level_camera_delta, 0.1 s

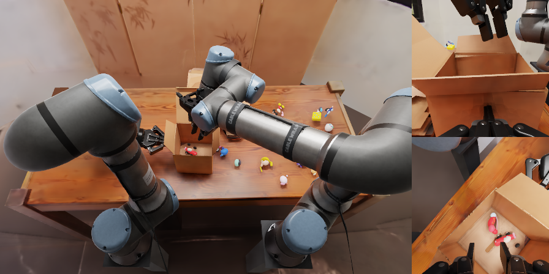R -29 780 498, -24 93 -29, -65 7 76, 35. L -133 866 512, 96 27 -2, -1 -4 -100, 0. Camera 983, 0 85 53, 100 0 0

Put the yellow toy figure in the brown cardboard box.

R538417484500500500499 L500500500500500500501
